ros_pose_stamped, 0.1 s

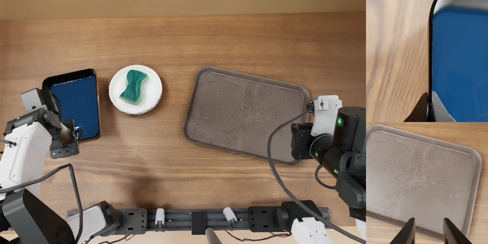R 216 -241 244, 63 2 -78, 3 -100 0, 26. L 228 381 84, 5 19 -98, 97 20 9, 3. Camera 62 33 790, 30 1 -95, -2 -100 -1
right_pose: {position: {x: 0.2160, y: -0.2413, z: 0.2442}, orientation: {x: -0.942, y: -0.014, z: -0.335, w: 0.004}}
right_gripper: {position: 0.0260}
left_pose: {position: {x: 0.2276, y: 0.3812, z: 0.0842}, orientation: {x: -0.624, y: -0.775, z: -0.092, w: 0.040}}
left_gripper: {position: 0.0033}

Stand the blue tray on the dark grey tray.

right_pose: {position: {x: 0.2161, y: -0.2411, z: 0.2444}, orientation: {x: -0.942, y: -0.013, z: -0.335, w: 0.004}}
right_gripper: {position: 0.0268}
left_pose: {position: {x: 0.2647, y: 0.3487, z: 0.1383}, orientation: {x: -0.685, y: -0.711, z: -0.157, w: -0.011}}
left_gripper: {position: 0.0000}
